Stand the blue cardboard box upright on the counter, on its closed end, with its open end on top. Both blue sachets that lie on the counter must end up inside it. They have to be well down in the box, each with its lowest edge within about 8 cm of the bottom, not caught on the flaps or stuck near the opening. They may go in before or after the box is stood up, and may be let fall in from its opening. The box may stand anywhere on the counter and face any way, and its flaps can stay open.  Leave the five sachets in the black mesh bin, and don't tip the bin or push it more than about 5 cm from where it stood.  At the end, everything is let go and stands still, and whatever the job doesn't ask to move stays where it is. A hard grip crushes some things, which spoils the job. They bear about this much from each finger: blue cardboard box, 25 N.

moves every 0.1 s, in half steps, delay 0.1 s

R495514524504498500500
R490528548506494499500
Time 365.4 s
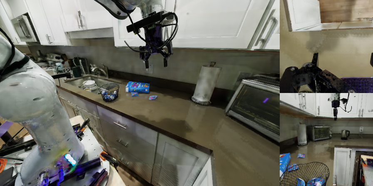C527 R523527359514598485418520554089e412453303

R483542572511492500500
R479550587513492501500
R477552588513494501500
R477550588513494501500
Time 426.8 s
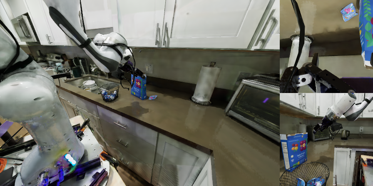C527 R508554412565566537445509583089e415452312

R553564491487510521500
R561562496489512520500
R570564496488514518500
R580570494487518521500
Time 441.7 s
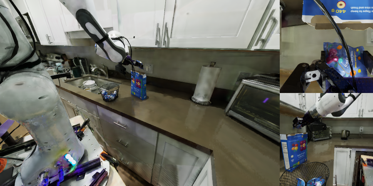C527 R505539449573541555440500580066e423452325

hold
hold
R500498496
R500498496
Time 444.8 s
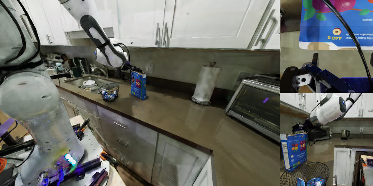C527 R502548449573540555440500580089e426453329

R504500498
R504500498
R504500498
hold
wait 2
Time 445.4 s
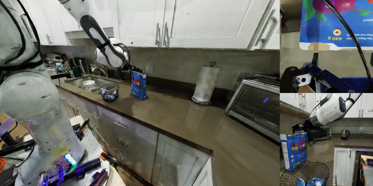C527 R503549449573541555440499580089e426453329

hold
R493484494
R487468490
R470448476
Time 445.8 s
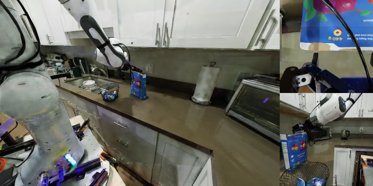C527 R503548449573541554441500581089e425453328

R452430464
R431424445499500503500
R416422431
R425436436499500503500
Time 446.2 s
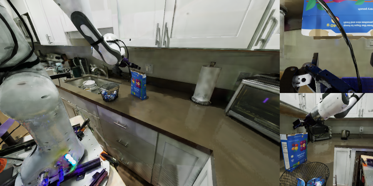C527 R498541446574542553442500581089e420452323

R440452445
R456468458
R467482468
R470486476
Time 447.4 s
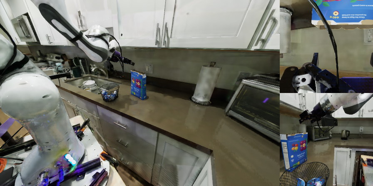C527 R488533437574544551443501582089e407453309

R493494494
R498496496
hold
hold
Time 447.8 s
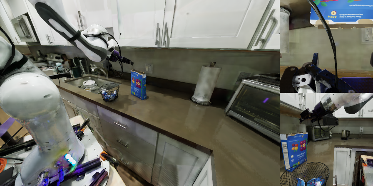C527 R487532436573543552442500582089e406453308

hold
hold
hold
hold
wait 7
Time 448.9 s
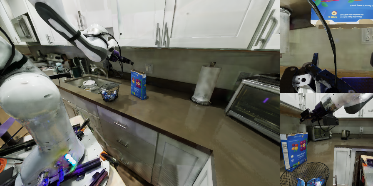C527 R487532436573544552442500582089e406453308

hold
hold
hold
hold
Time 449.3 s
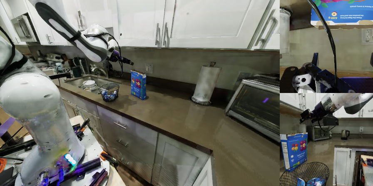C527 R487533436573544552442500582089e406453308

hold
hold
hold
hold
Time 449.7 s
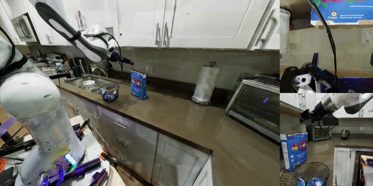C527 R487532436573544552442500582089e406453308

done
